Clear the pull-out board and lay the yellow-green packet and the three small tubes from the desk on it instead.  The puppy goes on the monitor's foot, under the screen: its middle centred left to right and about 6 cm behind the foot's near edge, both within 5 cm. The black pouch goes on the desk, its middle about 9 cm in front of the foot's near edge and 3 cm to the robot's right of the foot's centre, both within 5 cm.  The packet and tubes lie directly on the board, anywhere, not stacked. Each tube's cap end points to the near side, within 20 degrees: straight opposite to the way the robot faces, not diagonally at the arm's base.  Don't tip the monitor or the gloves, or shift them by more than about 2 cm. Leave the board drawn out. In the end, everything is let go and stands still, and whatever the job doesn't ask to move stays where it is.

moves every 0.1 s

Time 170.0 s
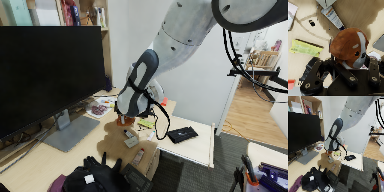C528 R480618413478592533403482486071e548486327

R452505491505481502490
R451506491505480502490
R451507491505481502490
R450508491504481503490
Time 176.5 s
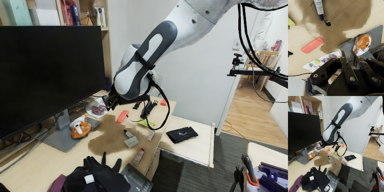C528 R464600403460589521426482435016e563476337

R523486494502497502486
R520487495502497502495
R517488496502497503500
R514489496502497503500
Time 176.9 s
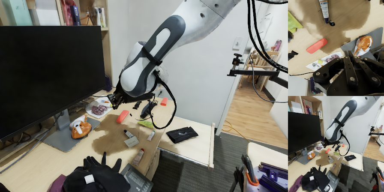C528 R469598403460589521426482435006e566473337

R513490497502497503500
R512490497502497502500
R511490497502497502500
R510490497502497503500
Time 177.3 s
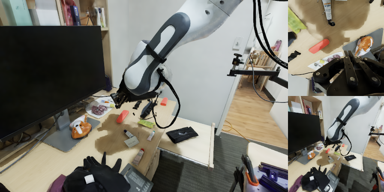C528 R472597403460589520426482435006e569471337

R507491496502497503500
R505492497502497503500
R502493497503498502500
R501494497503498502500
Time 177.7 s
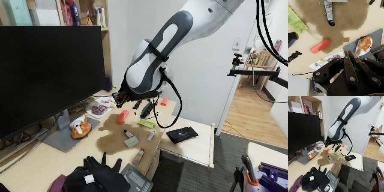C528 R474596403460589520426481435006e570470337

R500494497503498502500
R500494497503498502500
R500495497502498502500
R500496497
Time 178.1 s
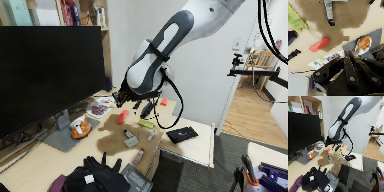C528 R474595403458588521428482433006e570470337

R500498498
hold
hold
R501501502
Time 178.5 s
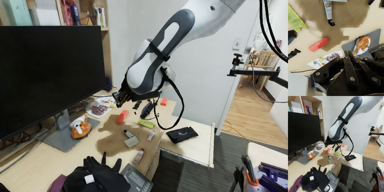C528 R474594402458588521428482433006e571469336

hold
hold
hold
hold
